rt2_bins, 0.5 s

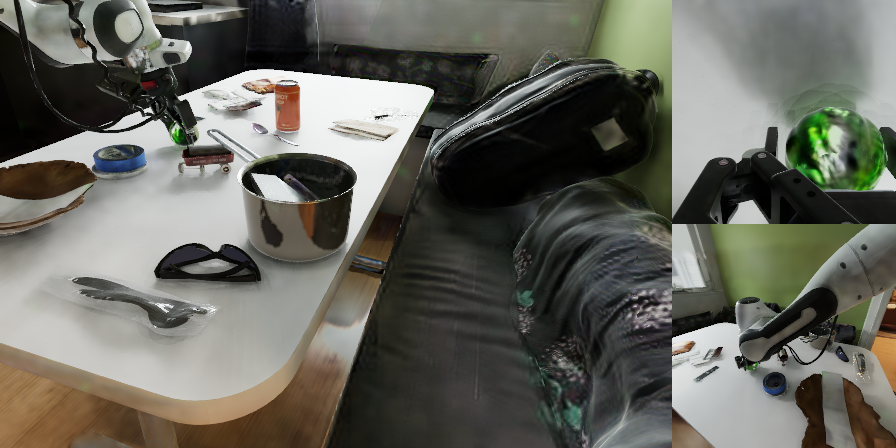R 755 374 22, 29 -1 -96, -1 100 -1, 73. Camera 272 -507 356, 66 56 -50, 66 -75 4

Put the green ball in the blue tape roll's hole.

0 128 128 128 128 129 128 181
